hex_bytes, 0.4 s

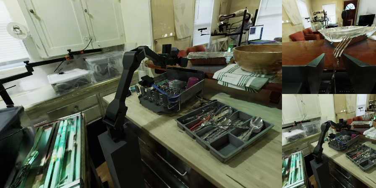R 267 215 958, 72 17 67, 67 9 -74, 37. Camera 442, -5 43 90, 99 11 0

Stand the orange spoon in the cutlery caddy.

A488B35FC7BE64F799942
